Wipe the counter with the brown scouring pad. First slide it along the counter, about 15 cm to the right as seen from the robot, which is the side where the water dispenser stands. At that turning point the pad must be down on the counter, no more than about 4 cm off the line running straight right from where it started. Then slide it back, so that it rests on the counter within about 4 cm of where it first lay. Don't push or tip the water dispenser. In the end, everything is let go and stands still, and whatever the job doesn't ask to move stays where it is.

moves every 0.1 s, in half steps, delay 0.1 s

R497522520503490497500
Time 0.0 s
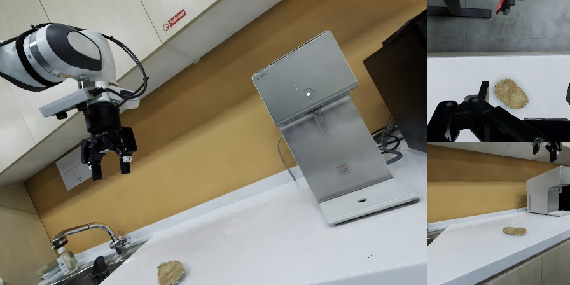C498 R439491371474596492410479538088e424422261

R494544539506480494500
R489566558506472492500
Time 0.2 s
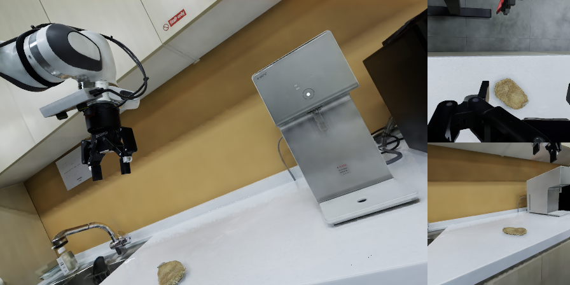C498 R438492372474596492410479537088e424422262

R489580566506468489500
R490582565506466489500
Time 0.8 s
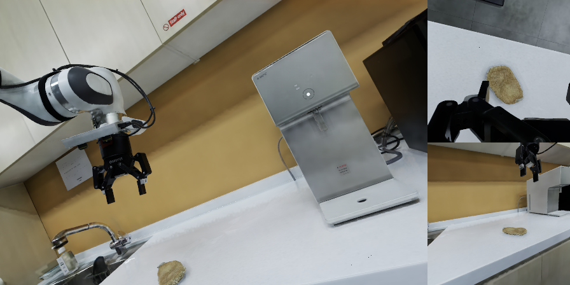C498 R436507384481598492403483517088e426422273

R493580556509466489500
R495580555509466489500
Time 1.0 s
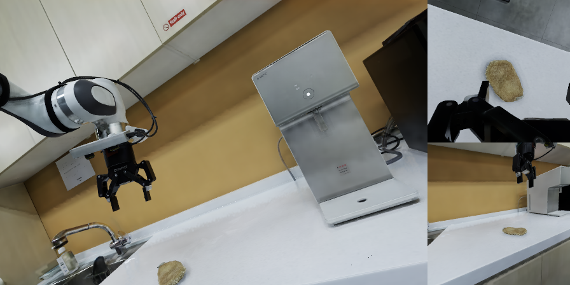C498 R435514389485599492401485507088e427422278

R495584552509466489500
R495586552510464490500
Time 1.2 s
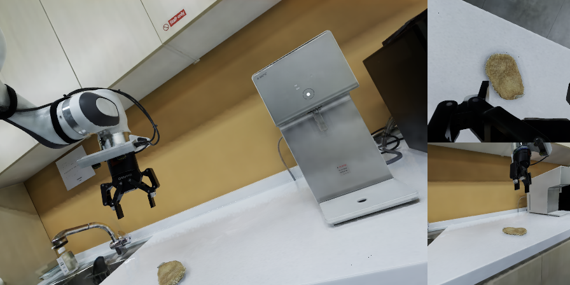C498 R434520393488599493401488499088e428423282

R495584549510466490500
R495586544510466490500
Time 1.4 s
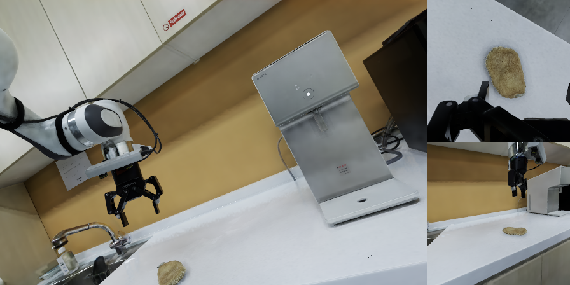C498 R434526396491599494401490491088e428424286

R495582538507466490500
R497574531507470490500
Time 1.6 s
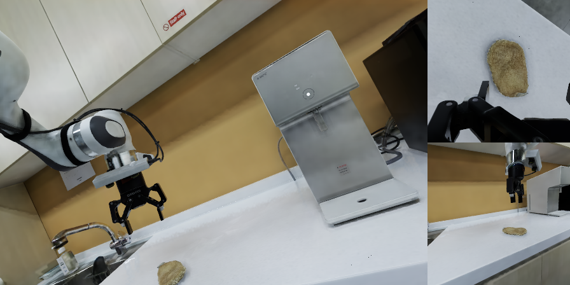C498 R433532400493600495402493483088e429425290

R497562528507474493500
R500550523506478494500
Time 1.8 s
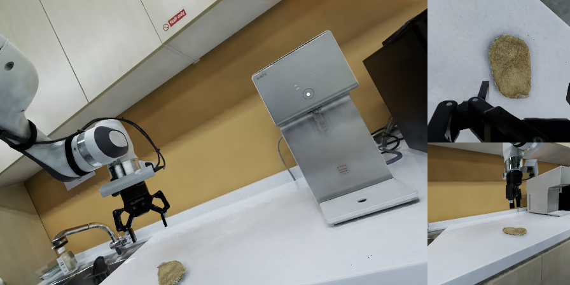C498 R433538402496600496403495476088e429426294

R500540517506482494500
R501530513506484494500
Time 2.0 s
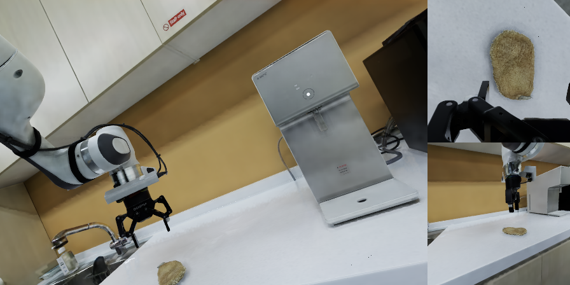C498 R433542403497600497404496471088e429427296

R498524510504486496500
R498522507504488496500
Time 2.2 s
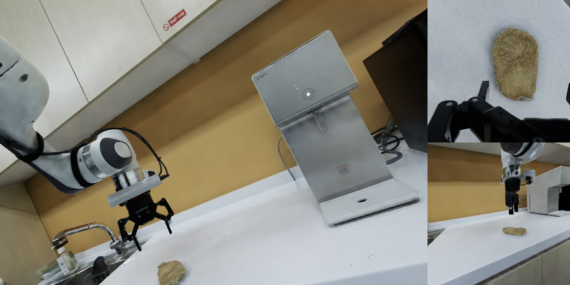C498 R433544404498600498405497468088e430427298

R498520507504488496500
R500520506506490497500
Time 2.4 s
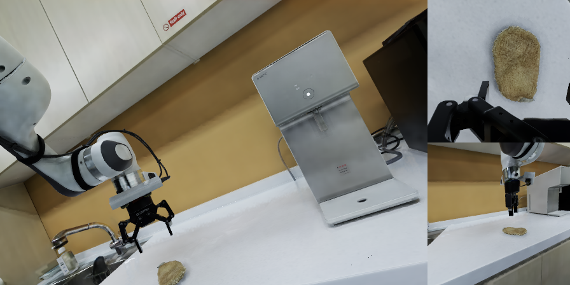C498 R432546405498600498406498466088e430427299

R500520506506490497500
R501516504503492497500
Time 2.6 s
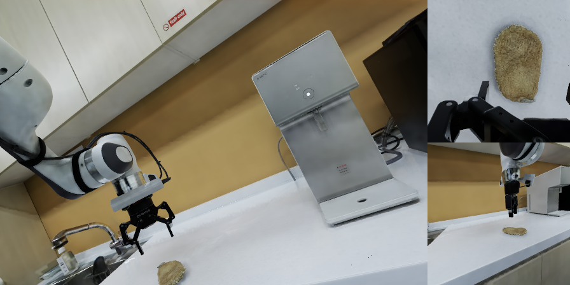C498 R432547405499600499406498465088e430428299

R500510503503494497500
R500504503503494497500
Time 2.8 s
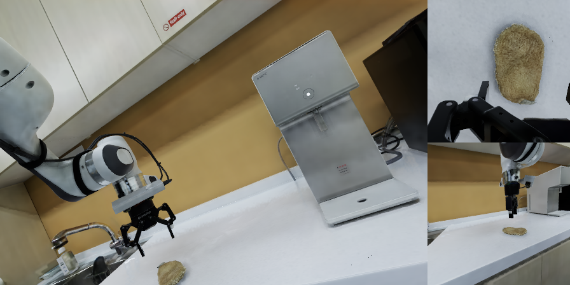C498 R432548405499600499407499464088e430428300

R500500503504496499500
hold
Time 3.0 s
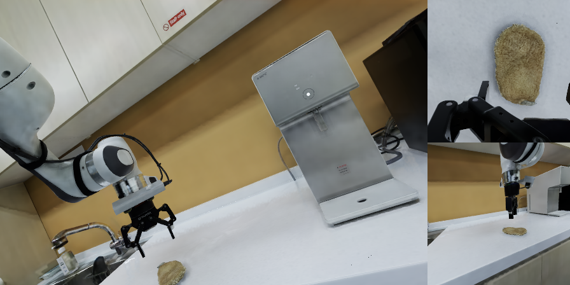C498 R432549405500600499407499463088e430428300

hold
hold
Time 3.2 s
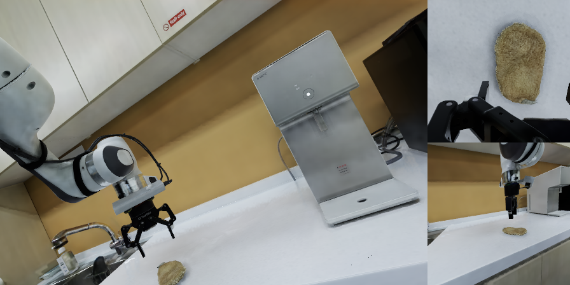C498 R432549406500600499407499463088e430428300

hold
hold
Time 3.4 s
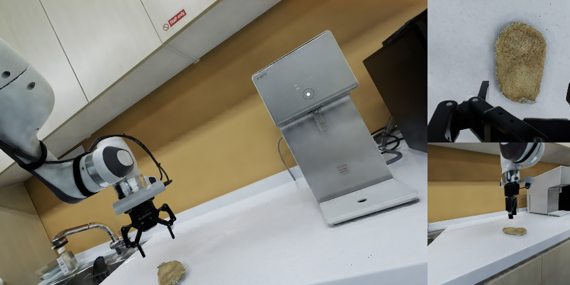C498 R432549406500600500407500462088e430428300

hold
R501496499
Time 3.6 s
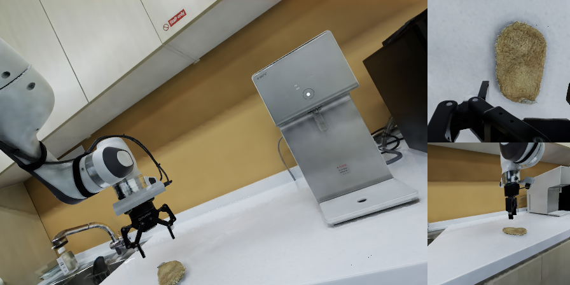C498 R432549406500600500408500462088e430428300

R501496499
R500526497500498500500
R499552499
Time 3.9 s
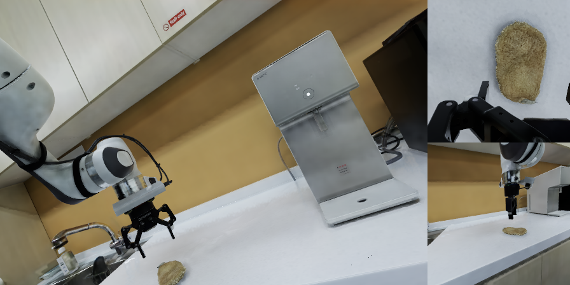C498 R432549406500600500408500462088e430428300

R497568497
R497576500
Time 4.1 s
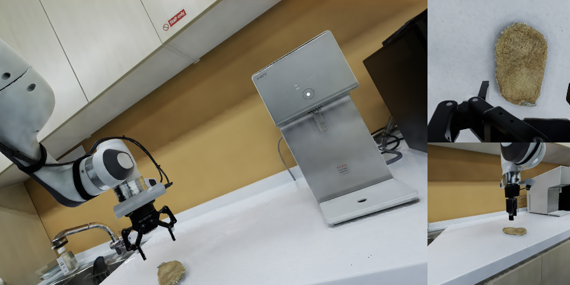C498 R432551405500600501408501461088e430428300

R497572506
R498562510
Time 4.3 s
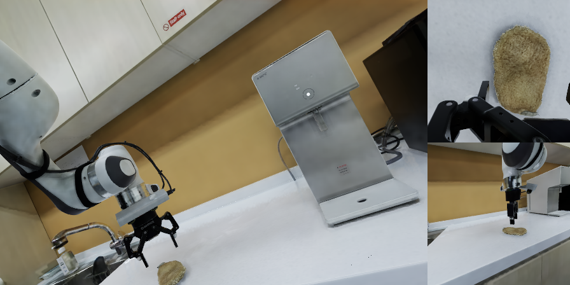C498 R432557404500600501408501461088e430429302

R500550511
R500540511
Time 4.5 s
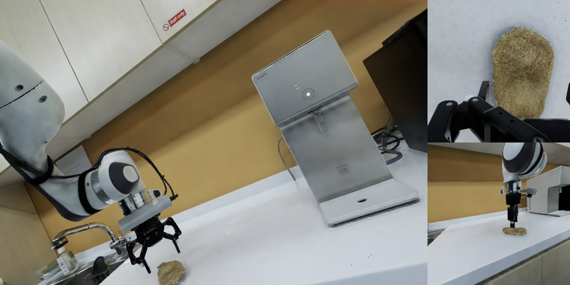C498 R432561404500600501408500460088e431430305

R500534508
R500530508
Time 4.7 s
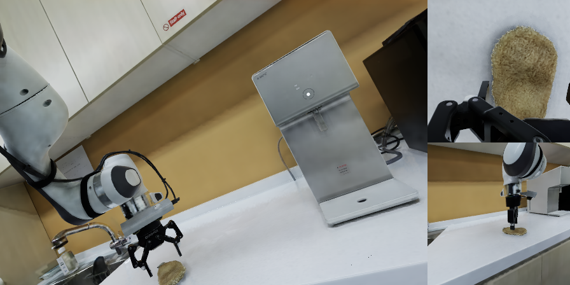C498 R432563405500600501408500460088e431431306

R501530507
R501532507
